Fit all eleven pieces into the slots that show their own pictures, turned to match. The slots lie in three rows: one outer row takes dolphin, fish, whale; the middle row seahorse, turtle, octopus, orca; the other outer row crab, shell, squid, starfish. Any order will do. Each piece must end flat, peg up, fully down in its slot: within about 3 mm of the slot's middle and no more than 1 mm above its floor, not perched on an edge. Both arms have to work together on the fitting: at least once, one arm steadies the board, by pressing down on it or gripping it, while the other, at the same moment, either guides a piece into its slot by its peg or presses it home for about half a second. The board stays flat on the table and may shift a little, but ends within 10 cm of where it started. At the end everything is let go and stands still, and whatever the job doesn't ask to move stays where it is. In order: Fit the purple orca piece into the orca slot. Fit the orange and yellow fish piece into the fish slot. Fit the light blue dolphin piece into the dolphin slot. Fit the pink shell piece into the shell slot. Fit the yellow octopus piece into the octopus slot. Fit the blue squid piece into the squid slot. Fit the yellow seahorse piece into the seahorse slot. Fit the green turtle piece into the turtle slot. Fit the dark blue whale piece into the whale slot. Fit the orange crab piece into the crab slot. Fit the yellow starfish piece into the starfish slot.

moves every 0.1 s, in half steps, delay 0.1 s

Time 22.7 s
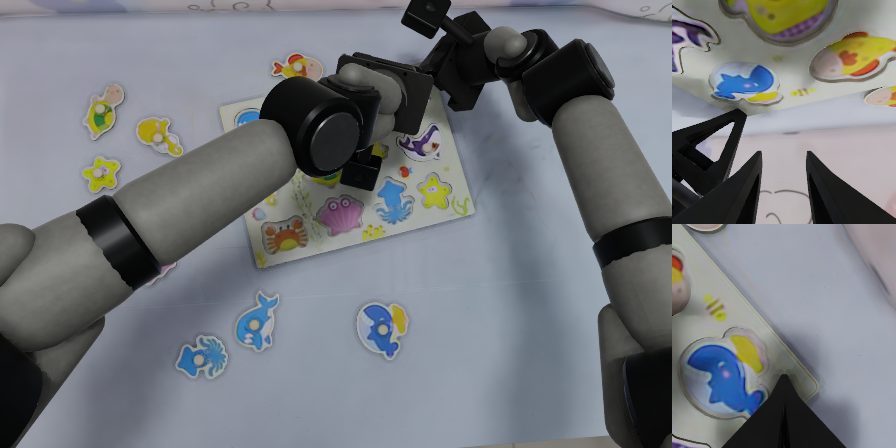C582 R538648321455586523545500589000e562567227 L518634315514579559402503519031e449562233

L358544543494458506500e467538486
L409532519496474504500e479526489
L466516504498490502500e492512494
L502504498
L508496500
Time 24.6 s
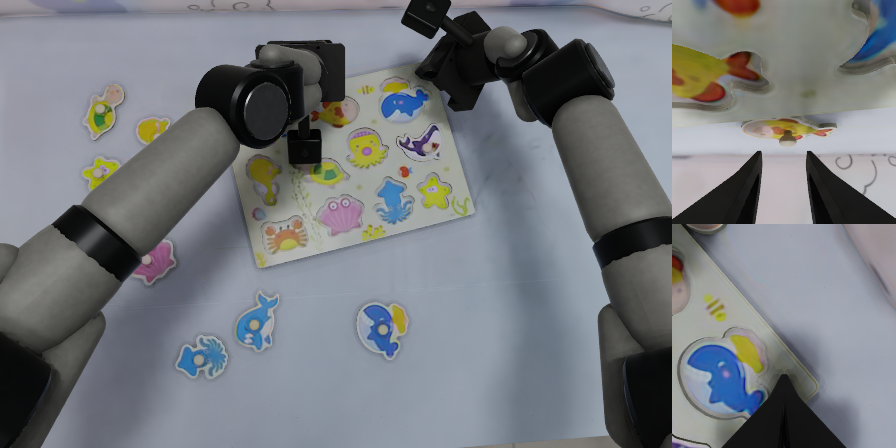C582 R538648321455586523545500589000e562567227 L496645323496582557400499494031e447569231

L504514502
L502514500
L500512500
L500508500
hold
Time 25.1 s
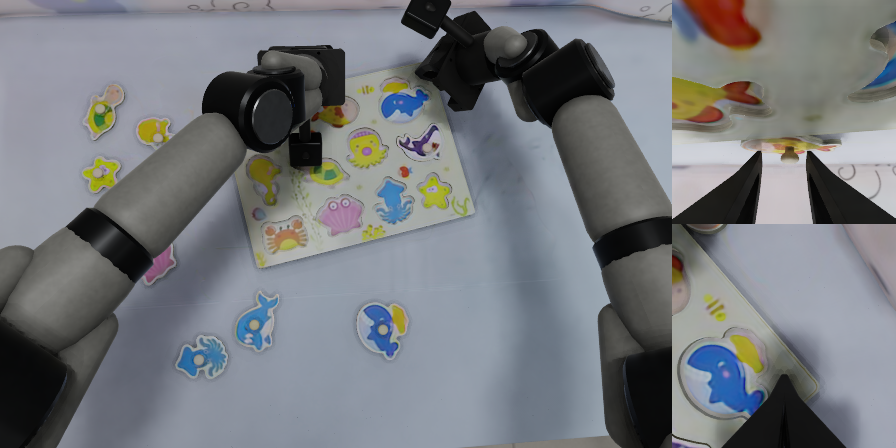C582 R538648321455586523545500589000e562567227 L496648323496582557400499494031e449570231

hold
hold
hold
hold
hold
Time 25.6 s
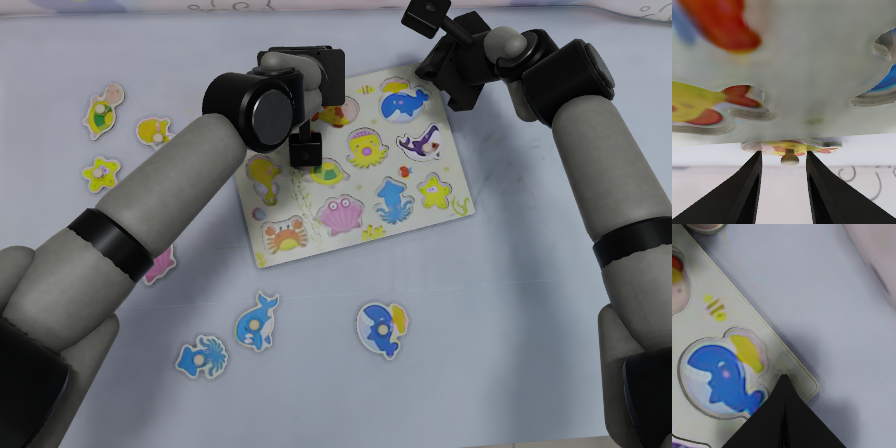C582 R538648321455586523545500589000e562567227 L496648323496582558400500494031e449570231

L494500504
L488498505
L490496505
L496498502
L498498502500502500476
L498498502500502500476
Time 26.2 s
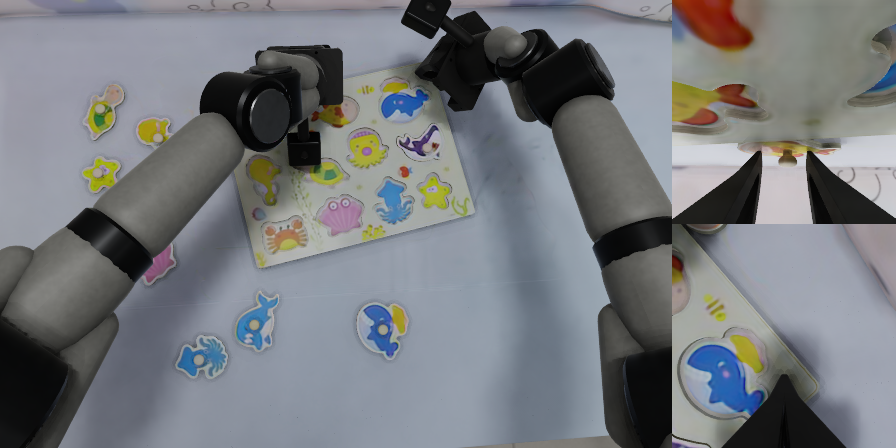C582 R538648321455586523545500589000e562567227 L496648324497582557400501494026e449570231

L496498502500500502488
L496498502
hold
hold
L500486500
L502474498
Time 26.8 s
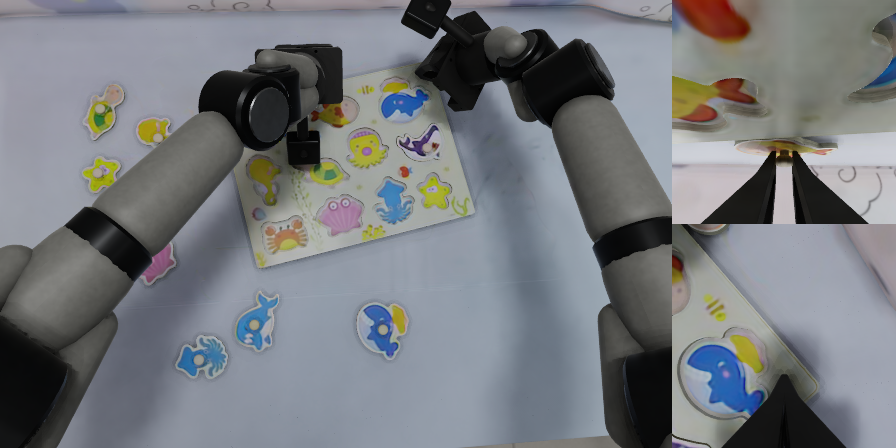C582 R538648321455586523545500589000e562567227 L496648324497582557400500494011e449570231

L515462481500496500500
L530458464500490500500
L543478446500484500500
L543500440500482500500
L541514440496484500500
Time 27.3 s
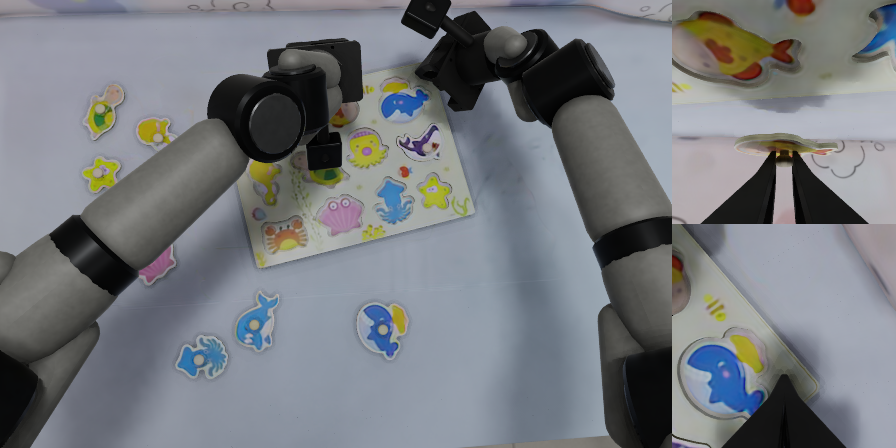C582 R538648321455586523545500589000e562567227 L500638318490581558401499484011e444572229

L528512457496488498500
L524514471500492498500
L523518473500494500500
L521522473498494500500
L519518479
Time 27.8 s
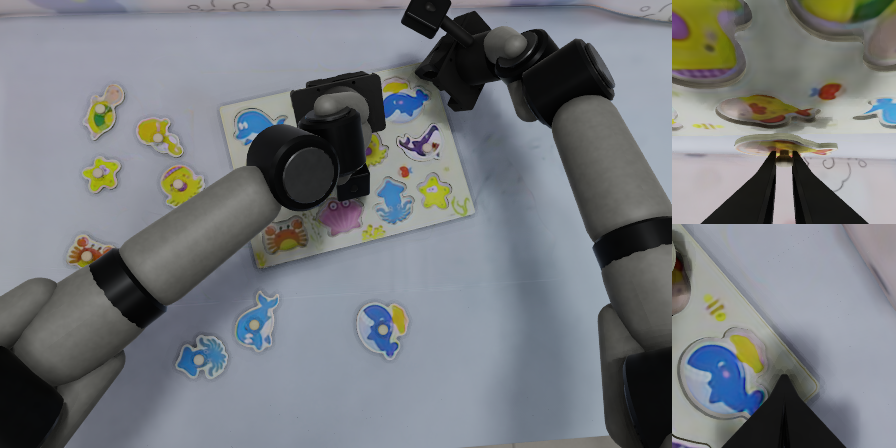C582 R538648321455586523545500589000e562567227 L505642310484582555403498475011e445578226

L515512485500496500500
L511512487
L511514491
L508516492
L506520494
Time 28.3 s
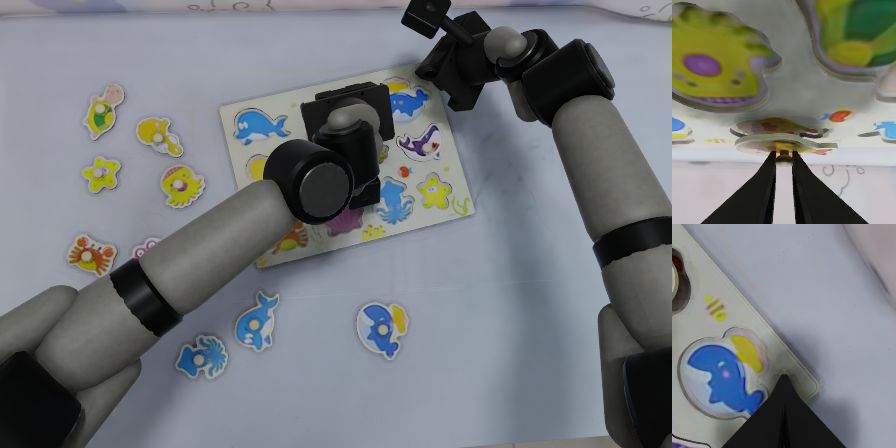C582 R538648321455586523545500589000e562567227 L506644308482582555404498472011e447579225

L510518495
L510510495
L510504495
L508504494
L508504494
